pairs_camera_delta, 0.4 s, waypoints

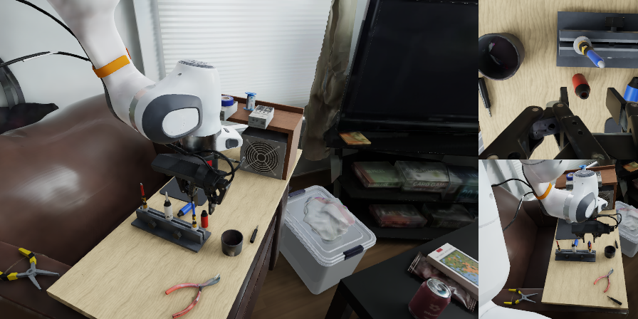R -90 117 674, -4 85 52, -92 -24 32, 45. Camera 744, 4 -85 -52

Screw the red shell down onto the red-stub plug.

position x=+1 y=+30 z=+20 rotation rx=+0.0 ry=-0.1 rz=-0.1 grip=-1
